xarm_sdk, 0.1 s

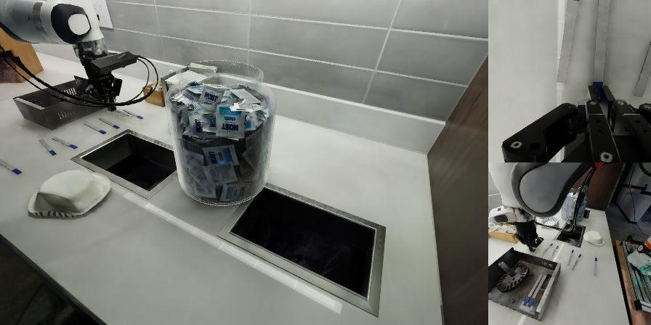R 609 269 27, 2 1 -100, -99 -13 -2, 9. Camera 224 -541 395, 66 43 -61, 56 -83 3
arm.set_servo_cartesian([609.2, 269.0, 26.8, -178.6, 0.4, -82.8])
arm.set_gripper_position(86)

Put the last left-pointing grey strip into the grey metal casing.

arm.set_servo_cartesian([598.6, 267.5, 117.9, -179.7, 0.6, -82.1])
arm.set_gripper_position(0)
